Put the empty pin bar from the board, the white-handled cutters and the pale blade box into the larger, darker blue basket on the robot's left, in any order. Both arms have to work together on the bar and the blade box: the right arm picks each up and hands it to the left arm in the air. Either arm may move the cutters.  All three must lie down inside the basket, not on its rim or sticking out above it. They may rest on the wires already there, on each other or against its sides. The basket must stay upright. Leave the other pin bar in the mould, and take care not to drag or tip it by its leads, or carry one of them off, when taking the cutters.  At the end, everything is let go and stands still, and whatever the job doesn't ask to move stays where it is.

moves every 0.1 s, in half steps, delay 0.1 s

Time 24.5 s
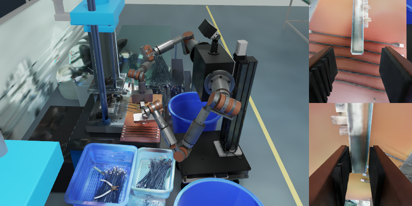C534 R476783650497598521401499489017e490720711 L482779605492576564599500511039e534775525

L495532546498502500500
L496530540
L498516522500502500460
L499504506500500500460
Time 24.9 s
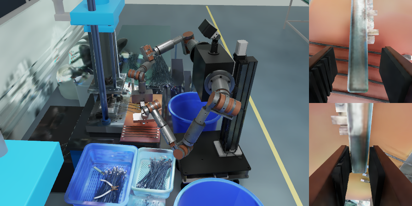C534 R476783650497598521401499489017e490720711 L480785614493577564599501510029e535777531

L500500502500500500480
L500500500500500500483
L500500500500500500483
L500500500500500500483
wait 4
R500500500500500500523
R500500500500500500523
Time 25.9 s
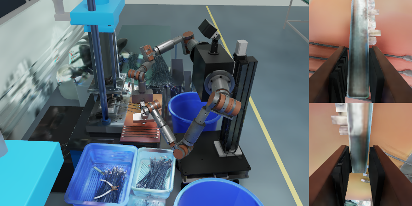C534 R476783650497598521401500489021e490720711 L480786614493577563599501511017e535777531

R500500500500502500514
hold
hold
hold
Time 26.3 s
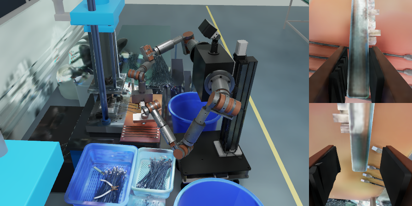C534 R476783650497598521401500489039e490719711 L480786614492577563599501511017e535777530

R500480504 L502498478
R499462510 L503496454
R504456539 L496494421500494500490
R514456566 L490492399498490498490
R520474586 L469498384496470496490
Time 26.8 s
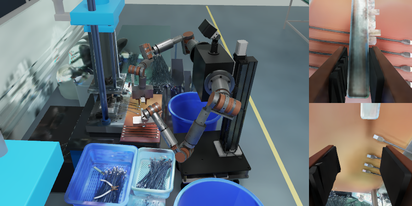C534 R477776656497598521401499489039e487718716 L480785602492577563599500513017e537777524

R523488595 L449502382492454495490e527506469
R518496578 L441506386493446493490e521506486
R515498556 L436506391493442493490
R507500527 L436506393493442493490
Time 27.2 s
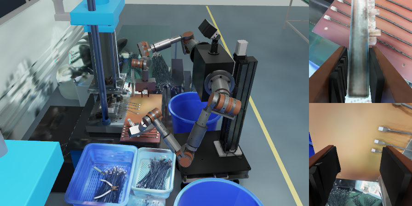C534 R482773673497598521401499489039e482721731 L469785578475580554589497546017e542777517

R501502508 L436506393493444493490
L436506393491444493490
Re495482506 L434506391491442493490e482494516
Re493478505 L436510393493444493490e480494522
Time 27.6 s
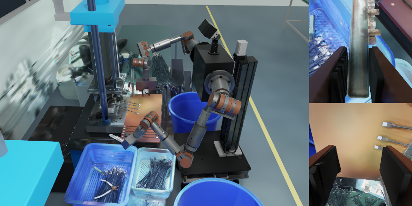C534 R483773675497598521401500489039e481722734 L456787555460585534561497579017e541776515

R498498502 L436512397495444493490
L443542406493450493490
L450570419492458495490
L472596457496476498490
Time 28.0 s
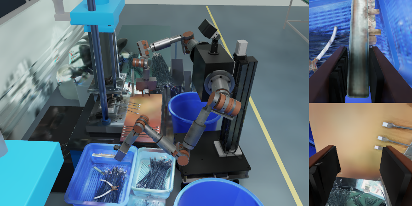C534 R483773675497598521401499489039e481720734 L442793533455588512526500597017e538775518

L491608489500494498490
Re496482504 L502592500
Re496482504 L502568498e522518516
L500550500e517514516
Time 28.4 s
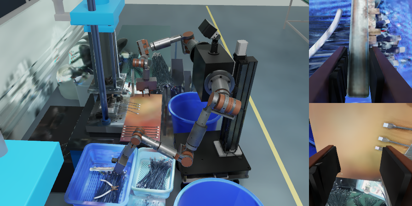C534 R483773675497598521401500489039e480718735 L440813530455589509519500598017e544779519

L500542500
L500522500
L502506500
hold
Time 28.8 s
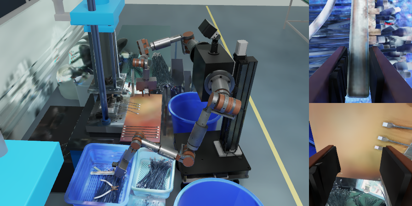C534 R483773675497598521401500489039e480718735 L440820530455589509519500598017e546780521

hold
hold
L500500500500498500519
L500500500500500500519
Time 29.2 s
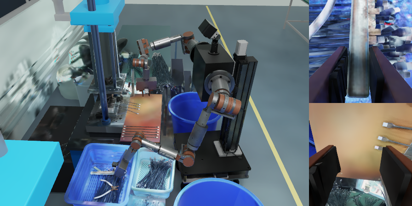C534 R483773675497598521401500489039e480717735 L440820530455589509519500598021e546780521

L500500500500500500511
hold
hold
hold
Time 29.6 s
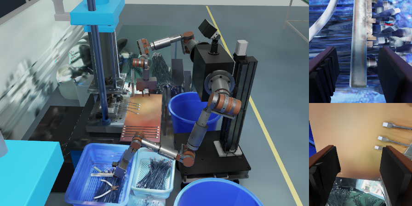C534 R483773675497598521401500489039e480717735 L440820530455589509519500598035e546780521

L500484500
L502466500
L506442499
L512426499
L524410498
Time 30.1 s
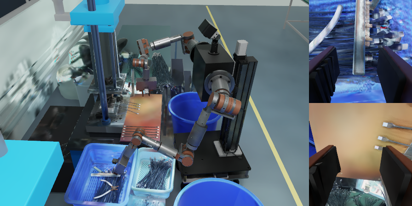C534 R483773675497598521401500489039e480717735 L441811529456589508519500598035e544779521

L534402497
L532408499
L526416499
L520436498e479490510
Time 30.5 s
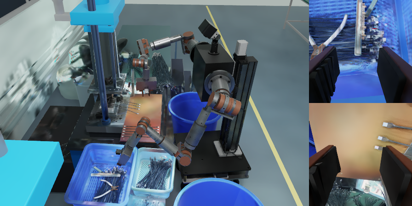C534 R483773675497598521401500489039e480717735 L448792529456589508519500598035e540777519

L516452500e482492514
L508476503
L500492500
hold
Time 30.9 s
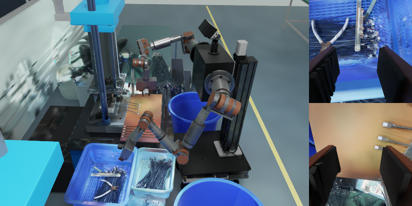C534 R483773675497598521401500489039e480717735 L451784529455589508519500598035e537775520

hold
hold
hold
hold
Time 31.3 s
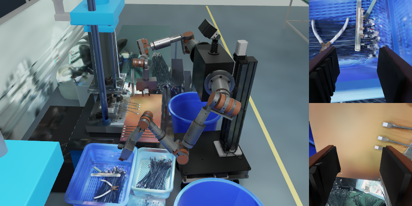C534 R483773675497598521401500489039e480717735 L451784529455589508519500598035e537775520

hold
hold
hold
hold
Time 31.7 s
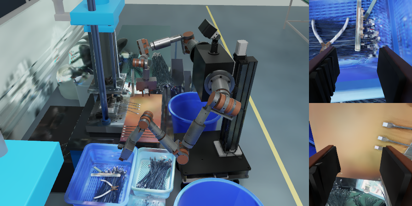C534 R483773675497598521401500489039e480717735 L451784529455589508519500598035e537775520

hold
hold
hold
hold
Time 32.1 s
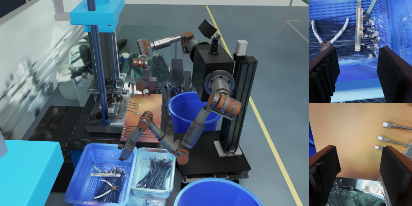C534 R483773675497598521401500489039e480717735 L451784529455589508519500598035e537775520

done
